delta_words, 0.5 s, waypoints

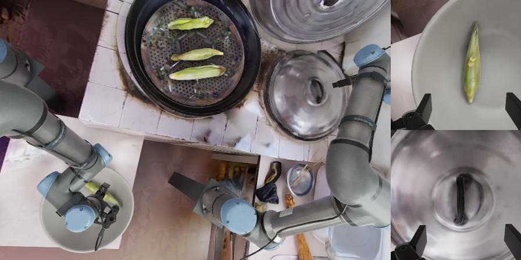R 926 803 268, 1 100 0, 95 0 30, 88. L -54 1099 -217, 13 99 -1, -50 5 -86, 84. Camera 1030, 31 95 6, 95 -31 0

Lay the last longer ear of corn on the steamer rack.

R right 0 open 1 L left 15 down 43 near 24 cw 3 tipright 1 close 1
